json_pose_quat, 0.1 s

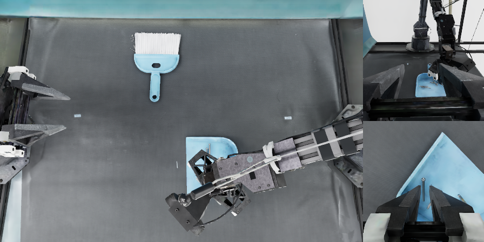R -95 -82 24, 1 0 -100, 73 69 0, 10. L -1 206 287, 0 -100 2, -100 0 1, 48. Camera -171 -11 815, 28 1 -96, 1 -100 -1
{"right": {"position": [-0.095, -0.082, 0.024], "rotation": [0.003, 0.396, 0.918, 0.000], "gripper": 0.010}, "left": {"position": [-0.001, 0.206, 0.287], "rotation": [0.508, 0.500, -0.491, 0.501], "gripper": 0.048}}

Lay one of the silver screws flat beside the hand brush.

{"right": {"position": [-0.095, -0.085, 0.020], "rotation": [0.006, 0.396, 0.918, -0.005], "gripper": 0.009}}
